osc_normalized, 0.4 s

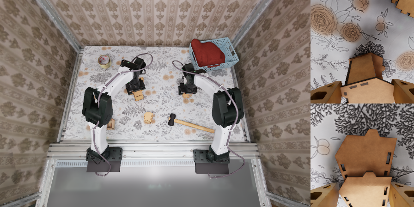R 397 -182 12, 7 1 -100, 6 -100 0, 51. L 377 139 65, -2 1 -100, 41 -91 -2, 54. Camera 23 21 850, 33 0 -94, 2 -100 1

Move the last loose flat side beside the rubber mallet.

[0.007, 0.016, 0.132, -0.001, -0.002, 0.036, 0.12, -0.002, -0.008, 0.001, -0.011, 0.012, -0.001, -0.49]
